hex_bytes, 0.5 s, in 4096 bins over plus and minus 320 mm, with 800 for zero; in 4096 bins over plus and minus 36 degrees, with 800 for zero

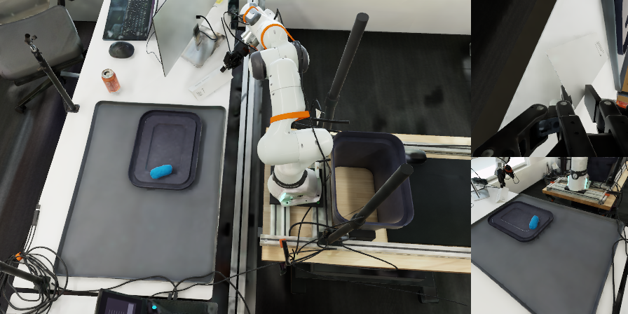R -56 1434 1206, -66 54 -52, -42 -84 -34, 21. Camera 1478, 0 89 45, 100 0 0

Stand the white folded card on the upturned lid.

8008017FC80A814809FFF
